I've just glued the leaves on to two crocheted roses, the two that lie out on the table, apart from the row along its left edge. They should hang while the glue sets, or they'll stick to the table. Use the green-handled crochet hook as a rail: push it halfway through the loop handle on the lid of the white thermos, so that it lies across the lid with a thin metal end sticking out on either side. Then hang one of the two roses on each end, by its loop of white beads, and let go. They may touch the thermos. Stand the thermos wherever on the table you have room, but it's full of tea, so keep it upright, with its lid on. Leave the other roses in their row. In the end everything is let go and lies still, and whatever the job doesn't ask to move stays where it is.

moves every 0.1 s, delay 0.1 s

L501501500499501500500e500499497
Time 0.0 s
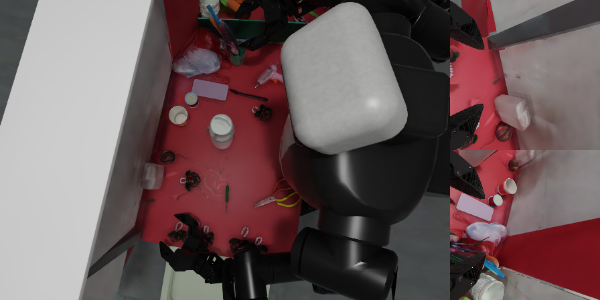C583 R508681362419557491489500599092e637640333 L451713208426555539546499589092e583668193

L504502501497505500500e501495487
L508505503494510501500e502490473
L514509505491515500500e502483461
L522514506489519499500e500477452
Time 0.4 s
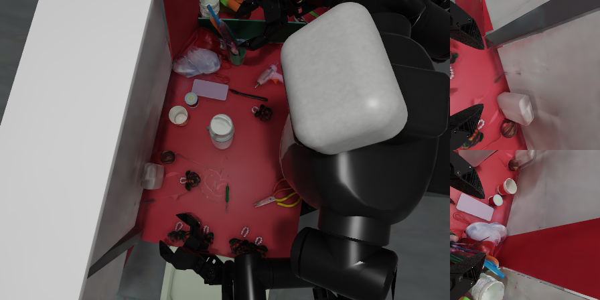C583 R508681362419557491489500599092e637640333 L453714209430557543554505584092e583665186

L528517510489523499500e497470446
L537522512489527497500e492463443
L546525512490528495500e485459444
L553525512491529494500e480455447
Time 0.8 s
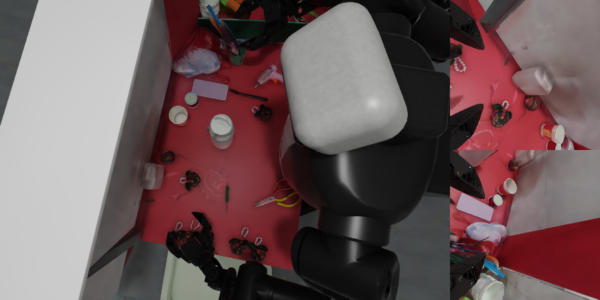C583 R508681362419557491489500599092e637640333 L464719214447564555579515560092e580654166

L559526510492529492500e474454453
L562524507494528491500e469456460
L562520504495526491500e467459468
L558517500496522491500e468465476
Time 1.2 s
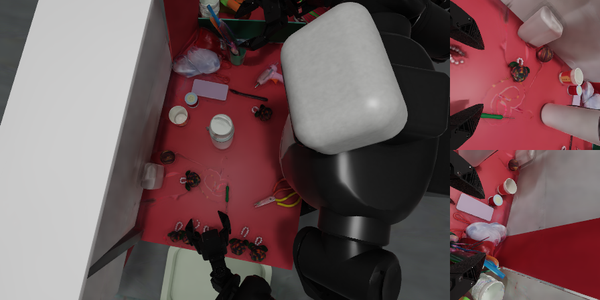C583 R508681362419557491489500599092e637640333 L487728219477573564597510523092e570637148

L550512499497518492500e471472483
L538509497498514493500e477480489
L523505498499508495500e485488494
L510503498500503498500e494495498
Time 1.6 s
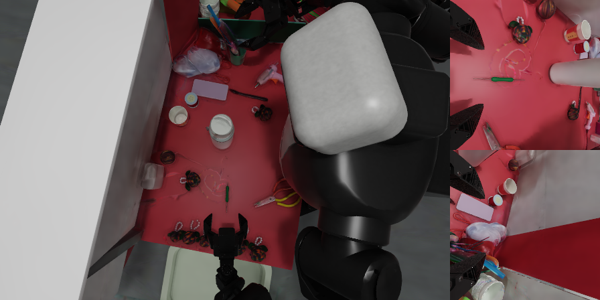C583 R508681362419557491489500599092e637640333 L504732219499576565600501500092e560626141

L504501499
L501501498
L500501499
hold
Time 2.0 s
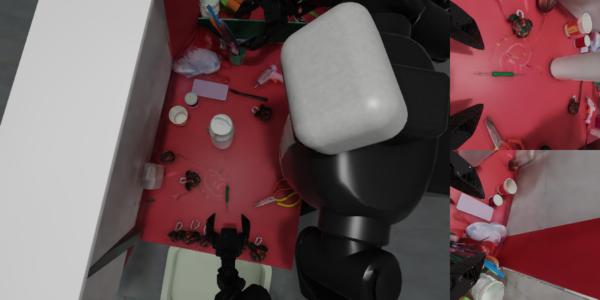C583 R508681362419557491489500599092e637640333 L506732219501576565600500498092e559626141

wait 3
L498511509499500500494
L498519516499500500494
L499518516500501500494
L499516512500501500488
L500515509500500499488
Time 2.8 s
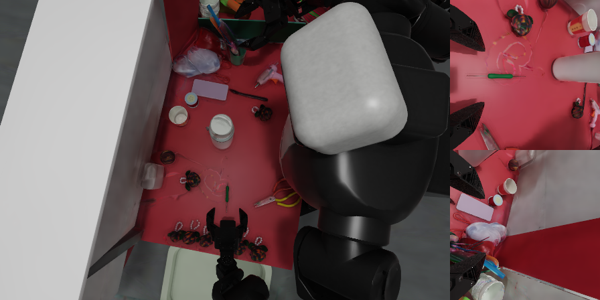C583 R508681362419557491489500599092e637640333 L505738223501577564600501497087e556631143

L501512508500500499488
L500510506500500500488
L500508505500500500488
L501508504500500499488
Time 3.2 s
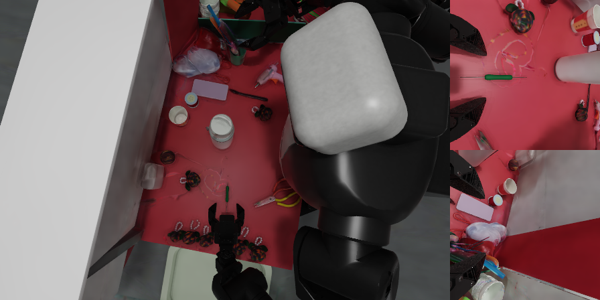C583 R508681362419557491489500599092e637640333 L504743226501577564600500497072e557636145

L501507504500500499488
L500505502500500500488
L501505502500500500488
L501506503500500500488
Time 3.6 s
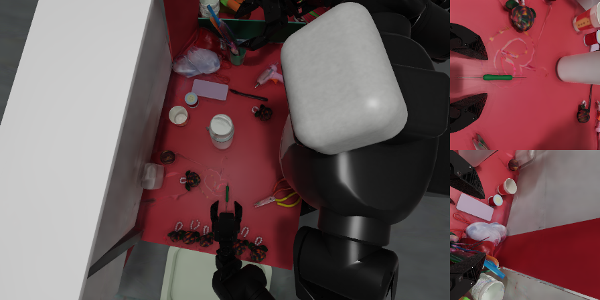C583 R508681362419557491489500599092e637640333 L504745227501577564600500497058e557639147

L501504503501500500488
L501501502501500500488
L501500500500500499488
L501500500500500499488
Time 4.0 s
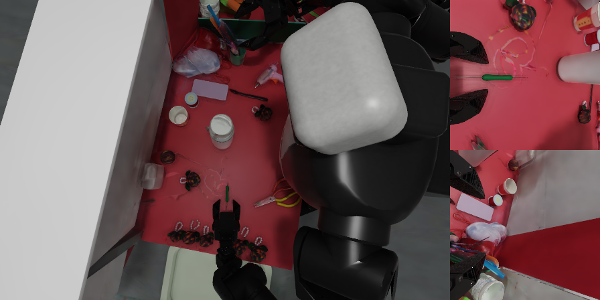C583 R508681362419557491489500599092e637640333 L504746228501577564600500498044e557640147

L500500500500500500488
L501500500500500500488
L501501500500500500488
L501501500499500500488
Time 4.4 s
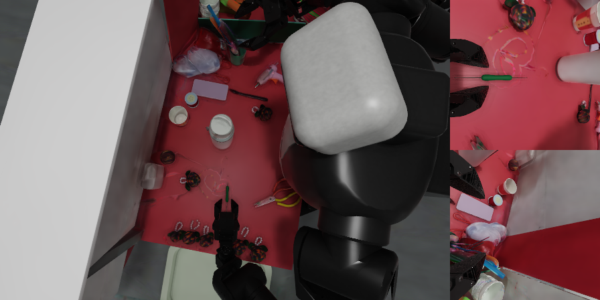C583 R508681362419557491489500599092e637640333 L504746228501577564600500497031e557640147

L501501499499500500488
L501501499500500500488
L501501499500500500488
L500501498500500500490
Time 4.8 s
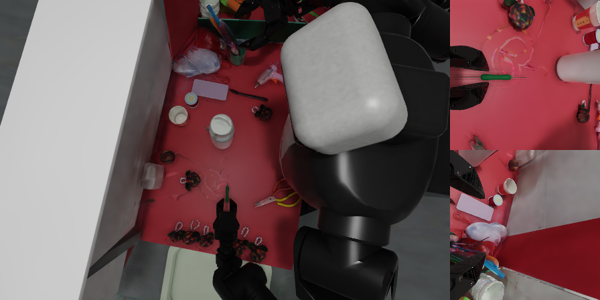C583 R508681362419557491489500599092e637640333 L504746228502576564600500497017e557640147

L499501498499500500491
L500501498499500500493
L500501499499500500494
L500501499499500500495
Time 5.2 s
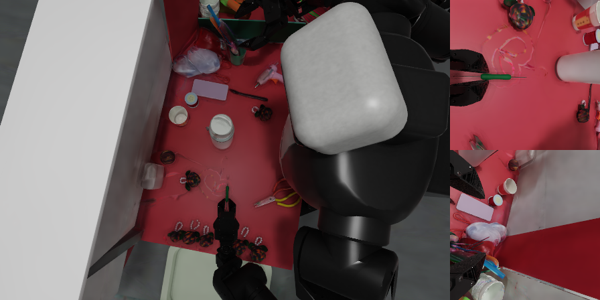C583 R508681362419557491489500599092e637640333 L504746228502577564600500497011e557640147

L500501499500500500495
L500501498500500500504
L500501498
hold
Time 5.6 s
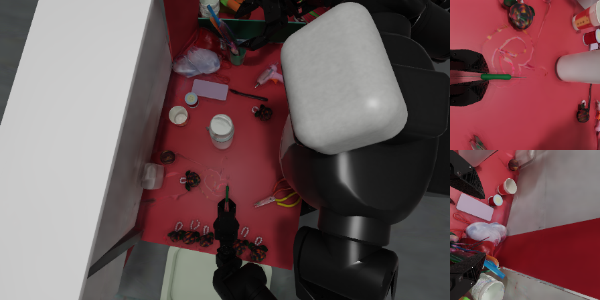C583 R508681362419557491489500599092e637640333 L504746228502576564600500497011e557639147

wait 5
L498480496499501500500
L496458493
L489442501500504501500
L488443505500506501500
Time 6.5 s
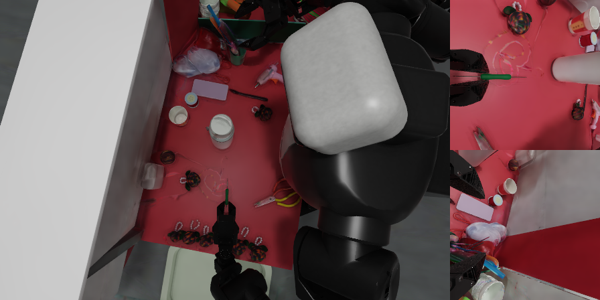C583 R508681362419557491489500599092e637640333 L504737226503578563600499497011e555632143

L485444511500507502500
L484445514500507502500
L483445519501507502500
L481447521501507502500
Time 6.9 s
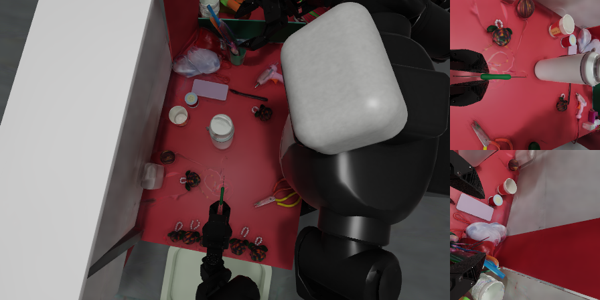C583 R508681362419557491489500599092e637640333 L499716229508578562599499489011e549621139

L481448524500507502500
L480448526500508502500
L482449528500509502500
L482451528499509503500
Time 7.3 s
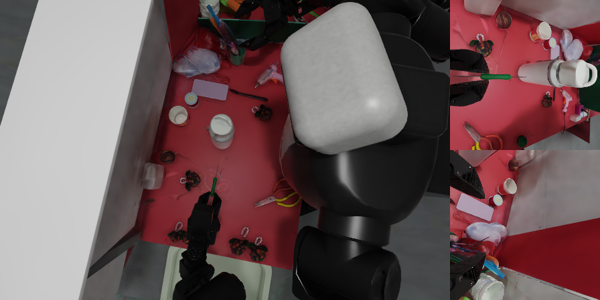C583 R508681362419557491489500599092e637640333 L492696238513578561598499480011e538614140

L486457527499508503500
L490462525498508502500
L495471521499506501500
L497478517499505502500
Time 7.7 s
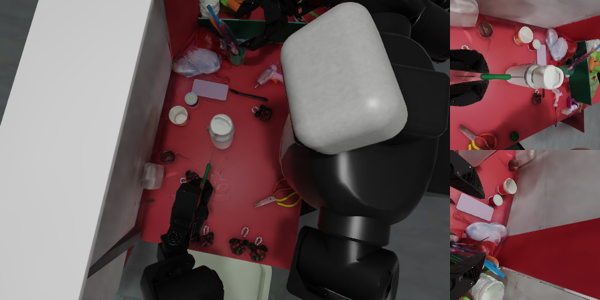C583 R508681362419557491489500599092e637640333 L487680248518579558596499471011e520596144

L500488510
L500495504
L501499502
L501499502
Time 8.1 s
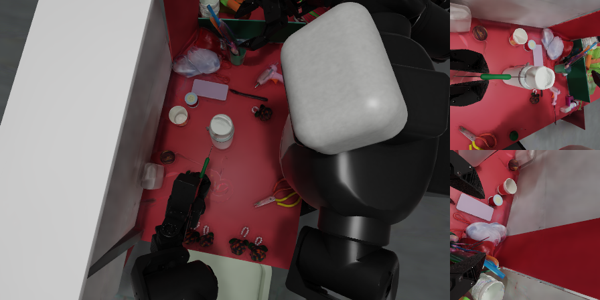C583 R508681362419557491489500599092e637640333 L486676251519580557595500468011e516590147

L501498502
L501498502
L501498501
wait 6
L505502512501500500508
L510505525
L514506529
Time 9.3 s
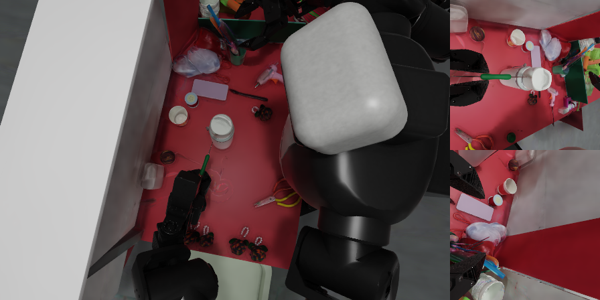C583 R508681362419557491489500599092e637640333 L487676255518579558595501469011e513589149

L513506527
L511504526
L511503525
L510502523
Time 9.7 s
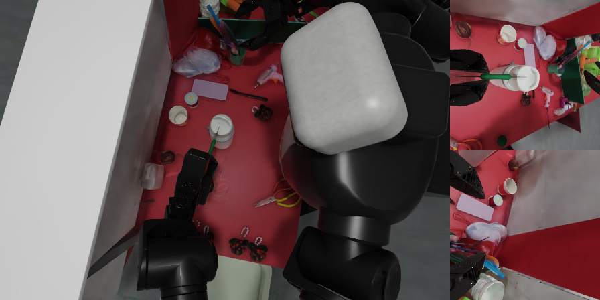C583 R508681362419557491489500599092e637640333 L492678266519579558595501469011e503583158

L510502522
L508502520
L507502518
L505502516
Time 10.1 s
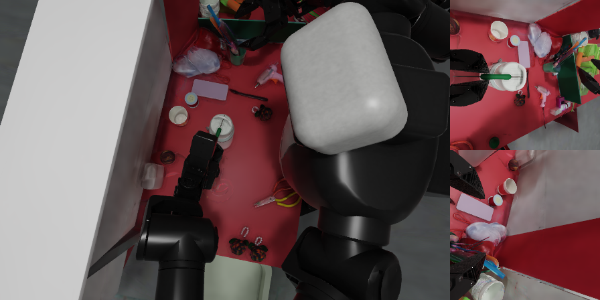C583 R508681362419557491489500599092e637640333 L495678274519579558595501468011e497580166

L505501515
L502501509
L501501508
L501501508
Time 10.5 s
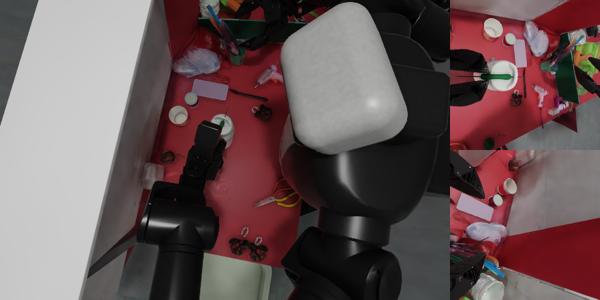C583 R508681362419557491489500599092e637640333 L497679279519579558595501468011e493579171

L502501508
L500501505
L500501505
L501501507
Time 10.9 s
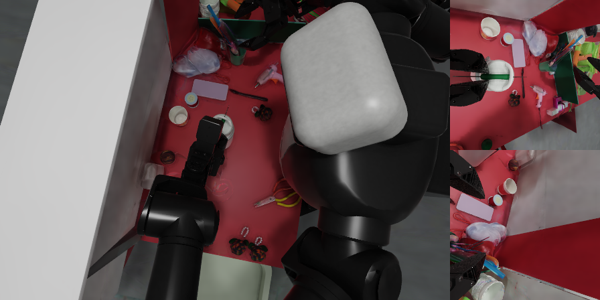C583 R508681362419557491489500599092e637640333 L498679282519579558595501468011e491579174

L502501508
L500501505
L499500502
L498500500
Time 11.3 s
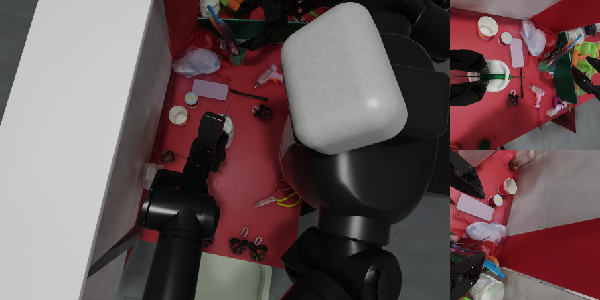C583 R508681362419557491489500599092e637640333 L499679284519579558595501467011e490578176

hold
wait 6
L500501500500501500517
L500501500500501500517
L501500500500500500514
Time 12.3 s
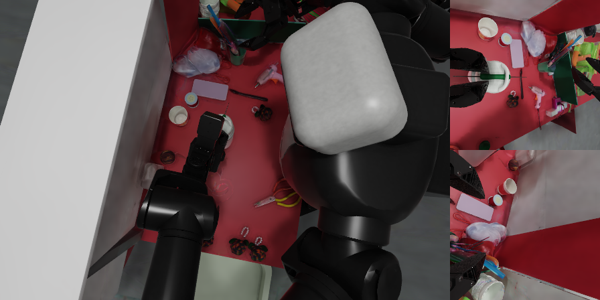C583 R508681362419557491489500599092e637640333 L498679284519579558595501467018e490578176

L501500500499500500506
hold
hold
hold
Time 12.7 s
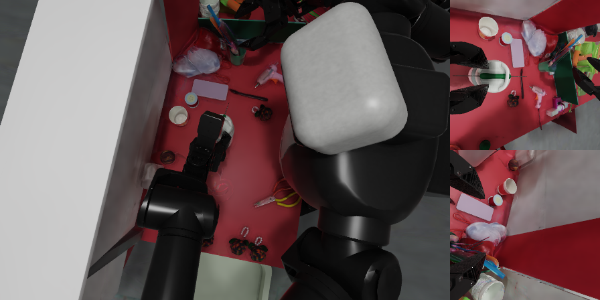C583 R508681362419557491489500599092e637640332 L499679284519580557595500467027e490578176

hold
R504511498500501498500 L498490495
R508521496499503495500 L497481490
R511527491498504493500e509483508 L491485481500492499500
R512525489498503493500e510479512 L488495472499484498500
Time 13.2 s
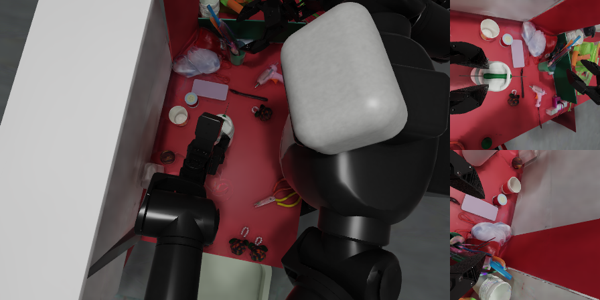C583 R510686361421561493492500600092e638639332 L497675281518580557595500469027e493577172

R515525485498502492500 L489505469497481497506
R514523485498504492500 L490508473497481498506
R512520481498504493495e506485508 L490512476497482498509
R512518480499504494495e506483512 L492514477498482497507
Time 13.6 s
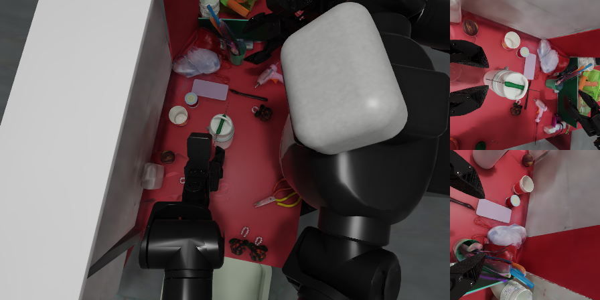C583 R515695357427568497498502600092e640633335 L492676270505581558600497494032e501579162

R516519478498502492494 L492517479498481497509
R515518478498503492500 L493519480497481497507
R512515479498504493500 L495521482497482497509
R512514477498504493500e499497510 L496521483497482497506
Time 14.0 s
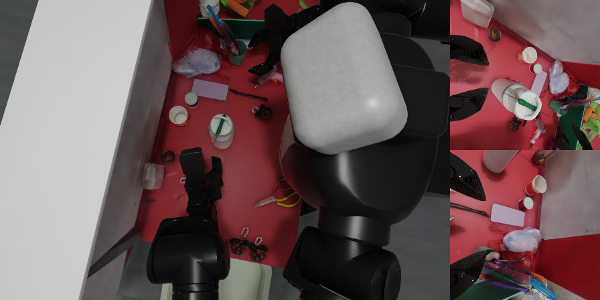C583 R521703350435576500504503600087e642630337 L487682262492583555598495521041e505584156

R511513477498504493500e498498514 L497522484497481497508
R514515477498503492500 L497523485497481497506
R512513477498503493495 L498525487497482496508
R510512476498504494495 L498526487497482496506
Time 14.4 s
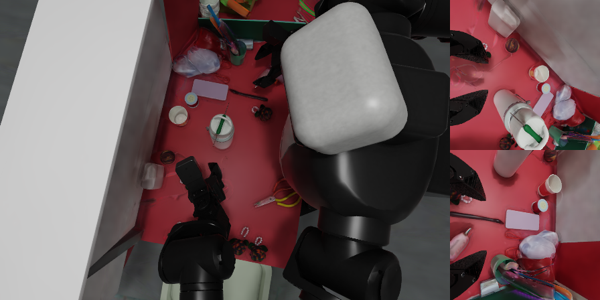C583 R527709342444583503511504599086e641631339 L484690256480585548588494547049e505589155

R510512476498504493494e494512501 L497526488497482497508
R511512475497504493500e493514503 L498527488497482497506
R511512478498504493500 L498528489497481497508
R512513477498504492500 L499528490497481496506
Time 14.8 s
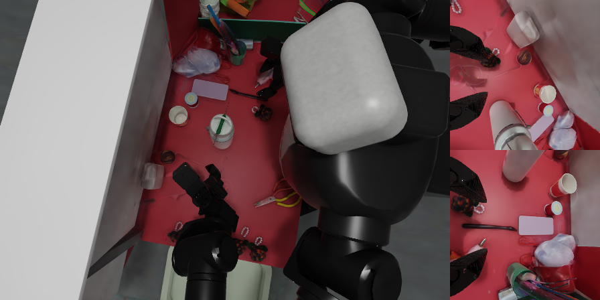C583 R533714333454588504517504598081e639636337 L481700252471587539572494569056e502595156

R509512476498504492500e489520489 L500528492497482496508
R508512478498505493500e489518491 L498527493497482497506
R510513479498504493494 L499528494497482497509
R510512478498505492494 L500528495497482497507
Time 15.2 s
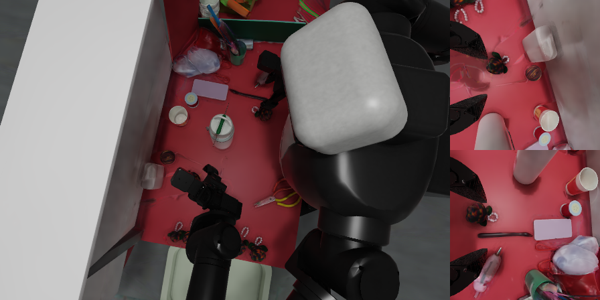C583 R539720324466594506525503597080e634645329 L479711248464590525547494588065e496603162

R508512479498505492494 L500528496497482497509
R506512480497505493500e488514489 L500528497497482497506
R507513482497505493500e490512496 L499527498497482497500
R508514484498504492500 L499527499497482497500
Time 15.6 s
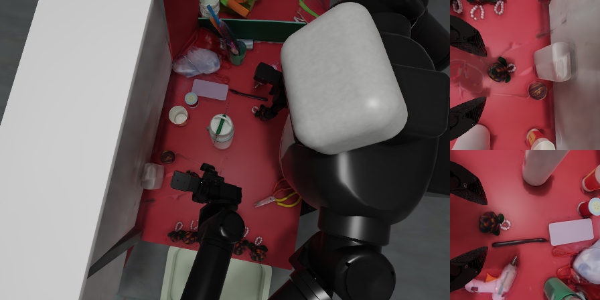C583 R542724317476597506532502595075e630650320 L478720247462592513525496597072e491612169

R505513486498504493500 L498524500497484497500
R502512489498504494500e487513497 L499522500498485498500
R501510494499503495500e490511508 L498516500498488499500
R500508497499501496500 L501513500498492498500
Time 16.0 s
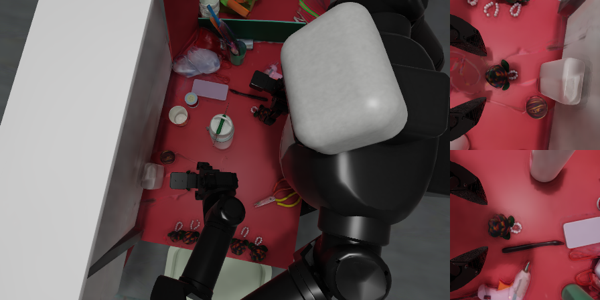C583 R545730313487599505538500593074e626655317 L476730246463593501501500600073e489621176

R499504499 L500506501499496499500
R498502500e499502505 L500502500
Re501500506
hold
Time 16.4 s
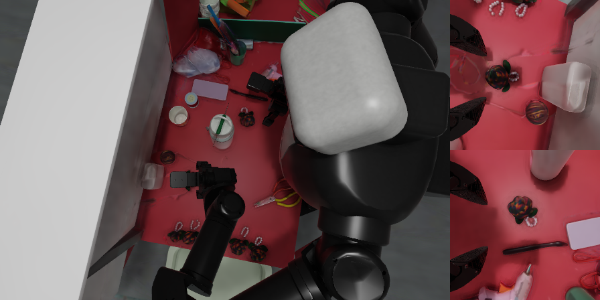C583 R544731313489599504538500592074e624657318 L476731247464593499498500600073e488624178

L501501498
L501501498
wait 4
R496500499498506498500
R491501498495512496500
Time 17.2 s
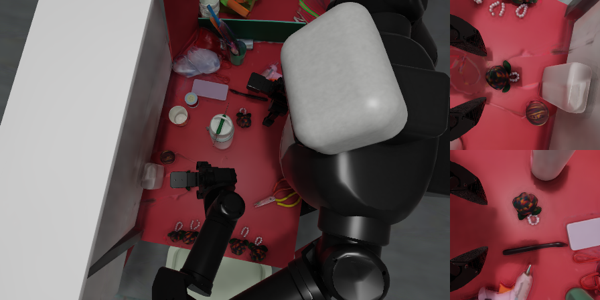C583 R544731312490599504539501592074e623657319 L476731247464593499497500600073e488624178

R486502499494516497500e489510504
R487502500495517498500e493506507
R488501498495516498500
R487501497495516498500
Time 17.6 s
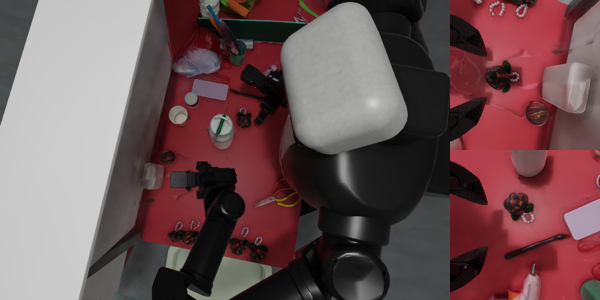C583 R539731311494600498559505581074e620660318 L476731246464593499497500600073e488624178

R486501497496517499500
R488501497496516499500
R487501496495518499500e498502502
R487501497495518499500e499501505
